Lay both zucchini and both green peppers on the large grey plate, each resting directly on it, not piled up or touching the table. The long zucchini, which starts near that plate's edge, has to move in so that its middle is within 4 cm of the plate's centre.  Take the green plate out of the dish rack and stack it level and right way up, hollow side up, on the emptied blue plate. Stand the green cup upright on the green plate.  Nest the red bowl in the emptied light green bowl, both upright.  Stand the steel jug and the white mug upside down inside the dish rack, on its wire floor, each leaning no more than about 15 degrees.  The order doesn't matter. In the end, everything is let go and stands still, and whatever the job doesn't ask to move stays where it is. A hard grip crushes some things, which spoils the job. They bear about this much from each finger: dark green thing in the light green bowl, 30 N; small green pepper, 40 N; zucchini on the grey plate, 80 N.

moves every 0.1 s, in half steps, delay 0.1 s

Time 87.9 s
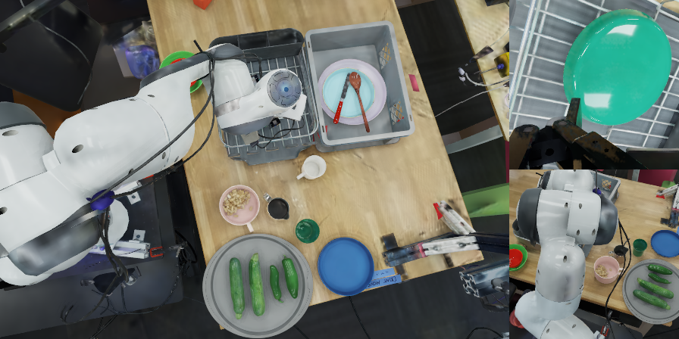C581 R503728333486595528454469583088e429601259

R522582507502496504500
R514558511
R513534513
R514512511
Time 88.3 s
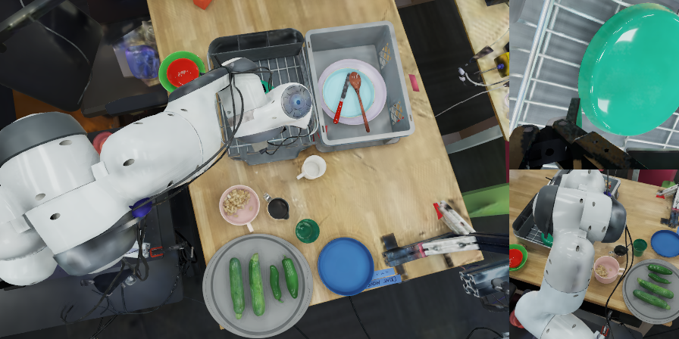C581 R505739333482594528453467582088e438608259

R515502510
R511500505
R506502502
R503504499
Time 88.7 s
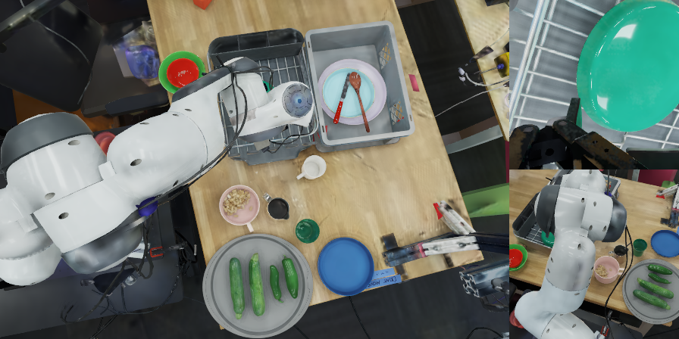C581 R507739334483594528452467582088e439609259

R501504498
hold
hold
hold
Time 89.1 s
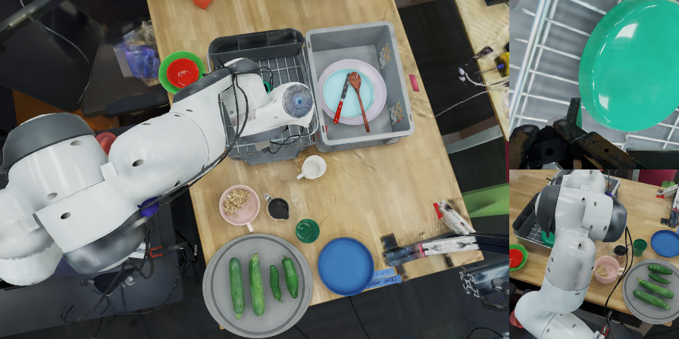C581 R507740334484594528452467582088e440609259

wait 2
R496518502
R495536504
R494546506
R494550506
R495534504
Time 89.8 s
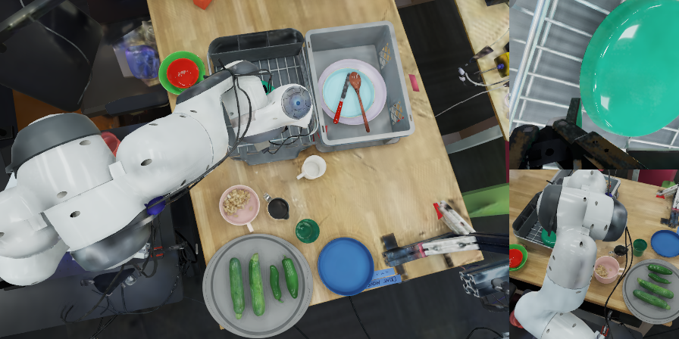C581 R507744334484594528452467581088e441611259

R499518502
R500504500
hold
hold
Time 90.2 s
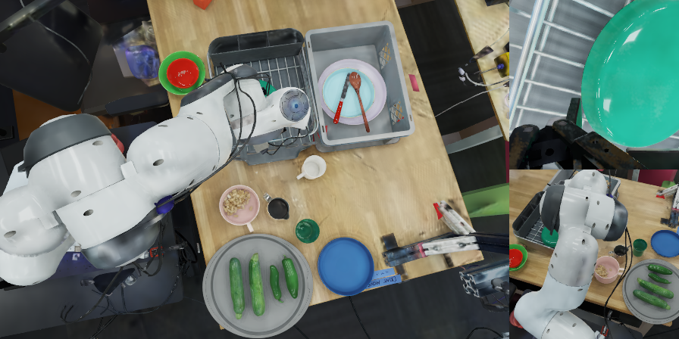C581 R507747334483594529452467581088e444613260

hold
hold
hold
R499516502
R498536503
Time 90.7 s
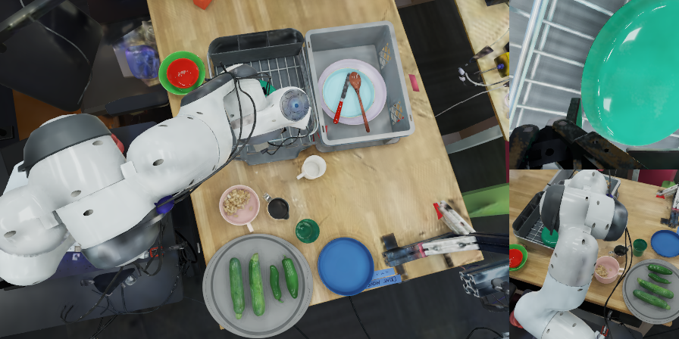C581 R507747335484594528453467582088e444613260

R496554507
R495568508
R492570512
R493566515
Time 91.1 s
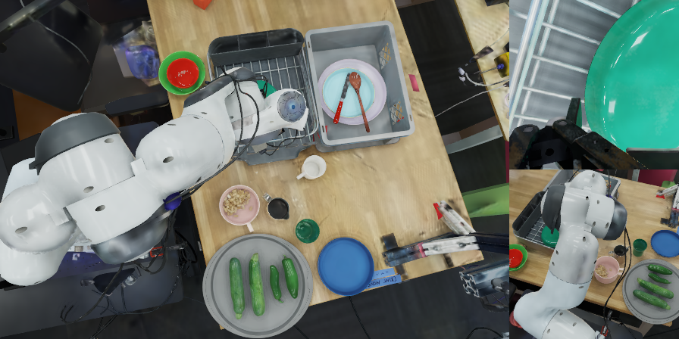C581 R506755335484595528452468582088e446616262

R498550515
R500538514
R503518514508500505495
R504504512514500509495
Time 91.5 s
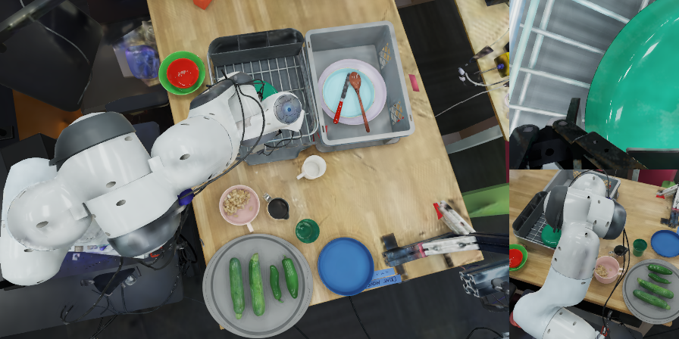C581 R504761337483595528453467582088e450620263

R504492512523500512489
R500484514530500517493
R498480515535498520487
R496476517535498523493
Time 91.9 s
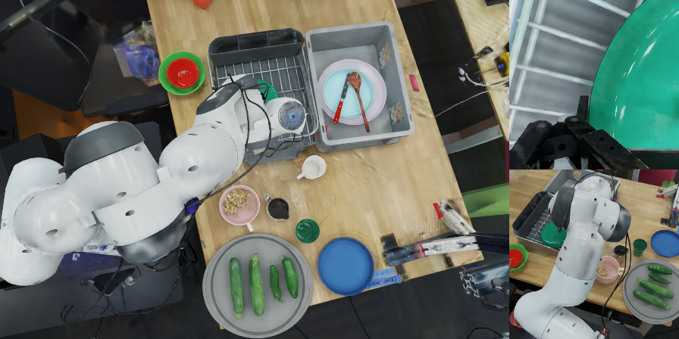C581 R506761337480591536455459580075e452623258

R496476521534496521494
R493474526535496520500
R493482522528496515500
R491486518521496511500
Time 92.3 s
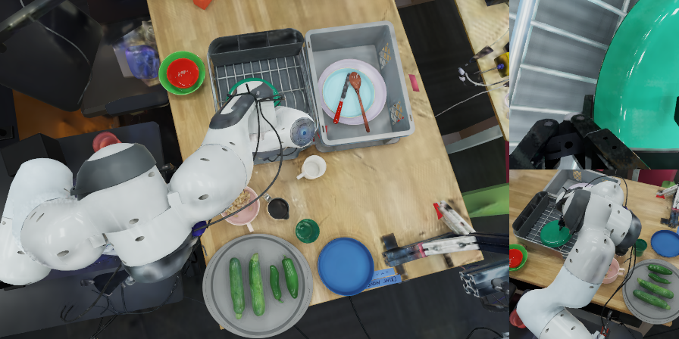C581 R506759339474585545459448575069e455626252

R491490514516496508491
R491492511515496507491
R492490509513498506492
R490490508513498506500
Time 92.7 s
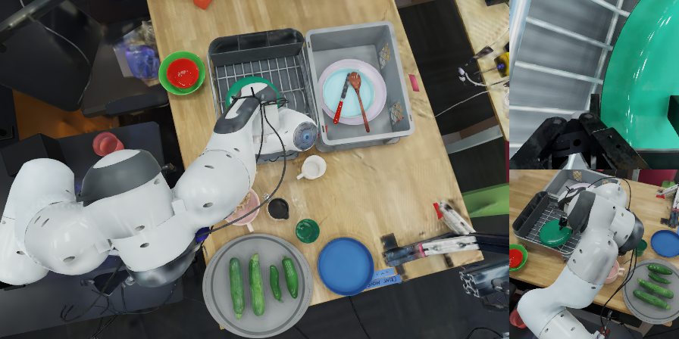C581 R506759340473584548459445573059e456627250

R494490506510498504500
R495492504507498504500
R498494503
hold
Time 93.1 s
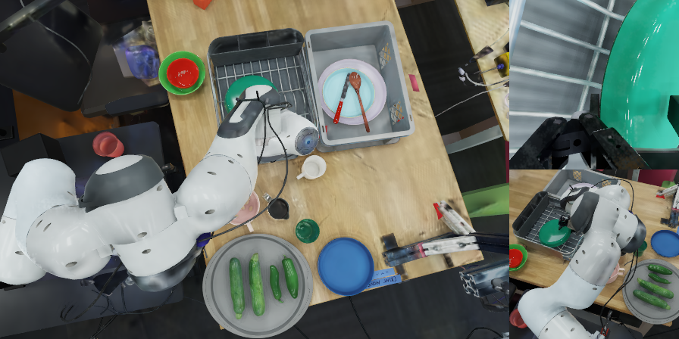C581 R505757340470581551460441570059e456628249

hold
hold
R500498500498500499460
R500500500498500499460
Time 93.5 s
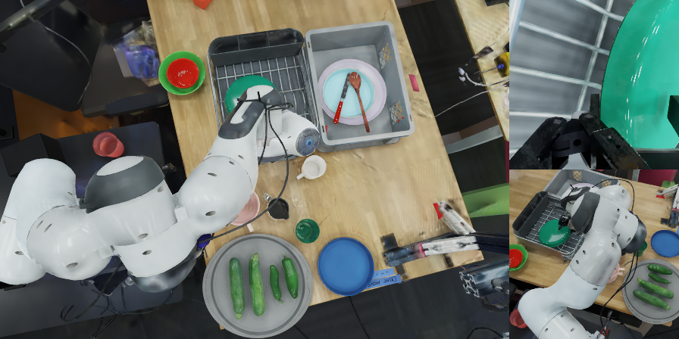C581 R505757340470580551460440570057e456628248

R500500500498500499460
R501500498498500499460
R499502497498500499460
R499504494498500499460
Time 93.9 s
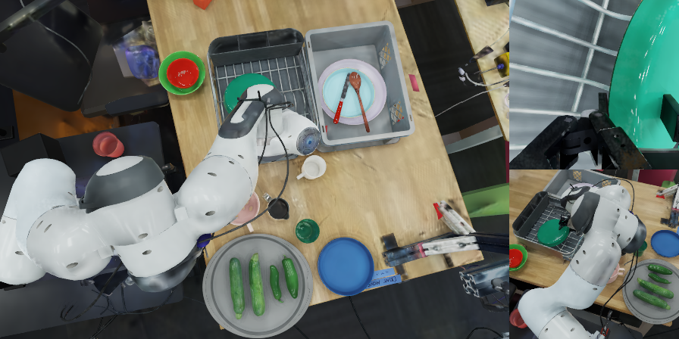C581 R505757341470580552460440570047e456628248

R499504494
R499504494
R499504494
R499504494
R500500493
R502494489502500501490
R502484489507500504490
R501472491512500508490
R502458494521498511490
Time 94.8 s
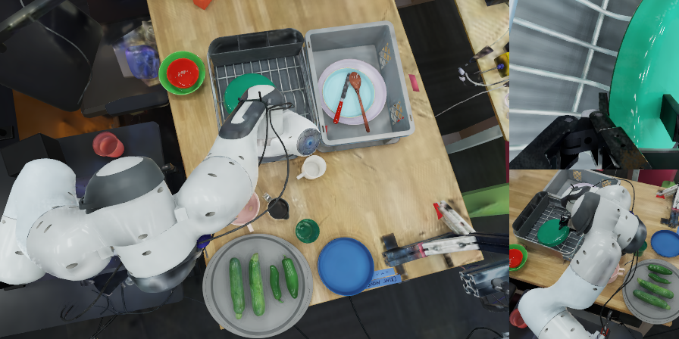C581 R505756340469579553461439569045e456628247

R501448498528498515460
R501444503541500521460
R501444510549500527462
R503454514550500525466
